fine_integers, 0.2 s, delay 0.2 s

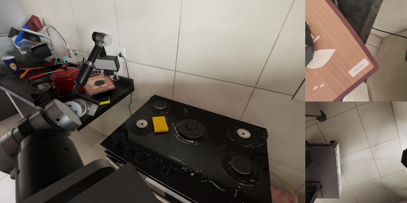R 463 -415 104, 4 1 -100, 1 -100 -1, 82. L 470 957 205, 25 27 -93, 68 -73 -3, 82. Base. Head 51 34. Camera 112 57 623, 52 64 -56, 78 -63 1
46306,-41526,10383,-31295,-131,-621,8191,46980,95713,20466,-27318,-10630,-5096,8200,0,0,0,8897,5937

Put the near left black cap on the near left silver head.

46311,-41517,10374,-31307,-135,-630,8191,41421,102796,19659,-25397,-14036,-5518,8200,0,0,0,8884,5922
